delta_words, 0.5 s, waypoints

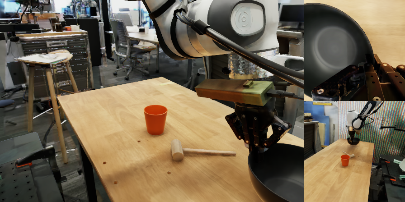R 221 283 360, 15 97 -20, -52 25 81, 4. Camera 380, 0 40 92, 100 0 0

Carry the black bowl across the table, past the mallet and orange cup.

R left 58 up 63 away 69 tipleft 1 close 4
